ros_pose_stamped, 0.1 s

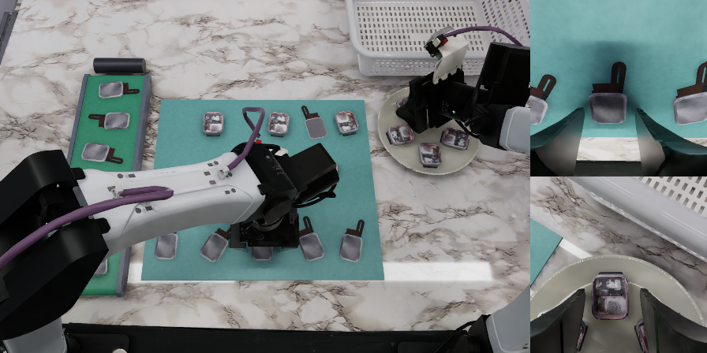R 458 -273 33, 68 46 -57, 56 -83 0, 55. L 186 3 18, 15 2 -99, 4 -100 -1, 52. Camera 7 3 704, 40 0 -92, 2 -100 1
right_pose: {position: {x: 0.4576, y: -0.2729, z: 0.0334}, orientation: {x: -0.848, y: -0.258, z: -0.444, w: 0.134}}
right_gripper: {position: 0.0552}
left_pose: {position: {x: 0.1864, y: 0.0034, z: 0.0179}, orientation: {x: -0.997, y: -0.017, z: -0.077, w: 0.007}}
left_gripper: {position: 0.0518}

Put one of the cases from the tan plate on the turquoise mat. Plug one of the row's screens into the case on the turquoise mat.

right_pose: {position: {x: 0.4567, y: -0.2721, z: 0.0303}, orientation: {x: -0.849, y: -0.258, z: -0.441, w: 0.135}}
right_gripper: {position: 0.0565}
left_pose: {position: {x: 0.1865, y: 0.0043, z: 0.0149}, orientation: {x: -0.997, y: -0.020, z: -0.078, w: 0.010}}
left_gripper: {position: 0.0521}
